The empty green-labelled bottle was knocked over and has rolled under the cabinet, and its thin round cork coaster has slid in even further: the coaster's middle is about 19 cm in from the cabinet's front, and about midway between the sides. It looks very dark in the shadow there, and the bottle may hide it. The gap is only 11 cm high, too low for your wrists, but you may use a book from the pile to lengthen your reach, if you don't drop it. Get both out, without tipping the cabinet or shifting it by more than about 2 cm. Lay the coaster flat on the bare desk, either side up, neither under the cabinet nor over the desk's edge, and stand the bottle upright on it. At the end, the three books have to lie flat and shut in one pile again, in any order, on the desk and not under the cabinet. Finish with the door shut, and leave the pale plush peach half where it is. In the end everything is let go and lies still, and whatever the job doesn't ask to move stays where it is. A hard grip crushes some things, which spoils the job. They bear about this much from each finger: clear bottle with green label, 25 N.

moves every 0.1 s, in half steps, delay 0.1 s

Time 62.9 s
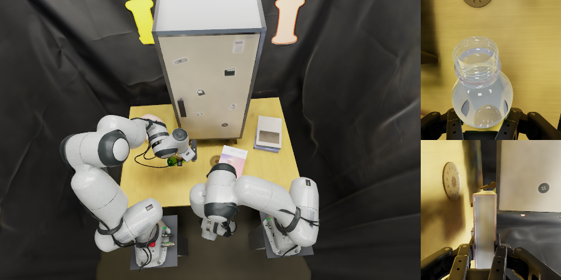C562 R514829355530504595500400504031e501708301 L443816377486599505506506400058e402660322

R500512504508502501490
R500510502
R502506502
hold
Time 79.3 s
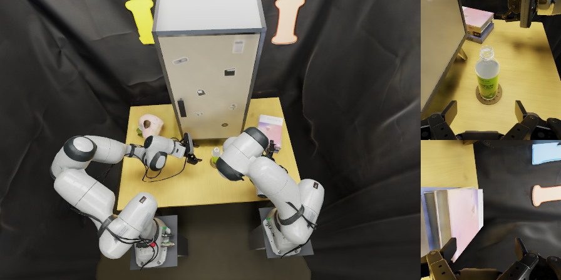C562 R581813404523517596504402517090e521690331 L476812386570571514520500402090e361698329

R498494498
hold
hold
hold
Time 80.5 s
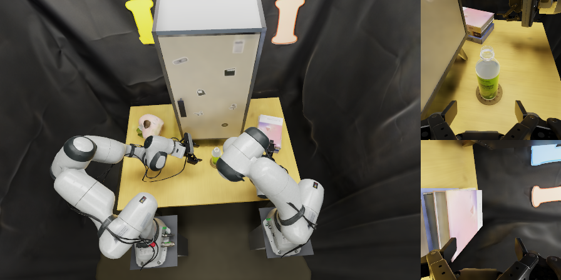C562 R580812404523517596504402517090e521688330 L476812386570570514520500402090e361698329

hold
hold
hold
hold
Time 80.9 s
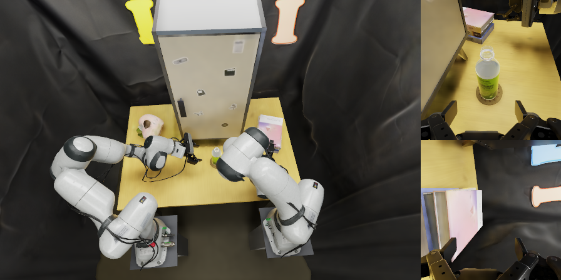C562 R580812404523517596504402517090e521688330 L476812386570570514520500402090e361698329

done
